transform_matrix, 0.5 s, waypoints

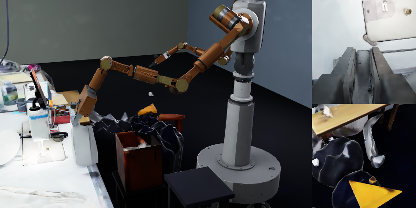R 745 -422 105, 81 2 -58, 2 -100 0, 84. L 630 932 177, 43 27 -86, 53 -85 0, 8. Base. Head 36 50. Camera -126 2131 761, 29 -89 -34, -95 -31 0
right matrix: 0.580 0.017 0.814 0.745 0.007 -1.000 0.015 -0.422 0.815 -0.003 -0.580 0.105; gripper: 0.084
left matrix: 0.734 0.525 0.431 0.630 0.452 -0.851 0.268 0.932 0.507 -0.002 -0.862 0.177; gripper: 0.008
base: 0.000 0.000 0.000
head: 0.627 0.872

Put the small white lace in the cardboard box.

right matrix: 0.581 0.016 0.814 0.745 0.007 -1.000 0.015 -0.421 0.814 -0.003 -0.581 0.105
left matrix: 0.831 0.285 0.478 0.541 0.197 -0.954 0.226 0.780 0.521 -0.094 -0.849 0.150; gripper: 0.000
